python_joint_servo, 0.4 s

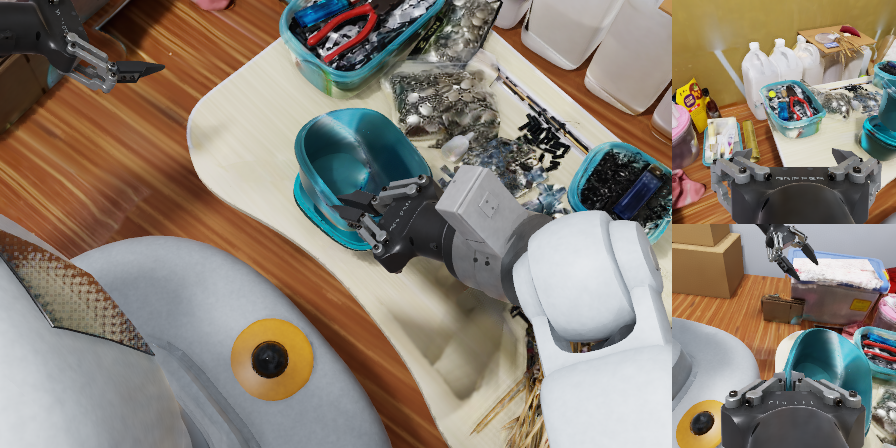R joints -13 40 -44 108 30 -17 -52, 331 37 160, -17 74 -65, 96 27 5, 7. L joints 125 -67 -69 -136 -30 29 26, 309 324 168, 79 -22 -57, -27 -96 -1, 101. Camera 126 -188 930, 23 26 -94, 75 -67 0
right.servo_j([-0.230, 0.696, -0.763, 1.885, 0.519, -0.305, -0.914])
right.gripper.move(0.007)
left.servo_j([2.175, -1.168, -1.208, -2.375, -0.522, 0.506, 0.453])
left.gripper.move(0.101)

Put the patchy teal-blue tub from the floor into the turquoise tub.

right.servo_j([-0.202, 0.721, -0.779, 1.874, 0.482, -0.326, -0.945])
right.gripper.move(0.000)
left.servo_j([2.178, -1.169, -1.207, -2.377, -0.522, 0.507, 0.455])
left.gripper.move(0.102)
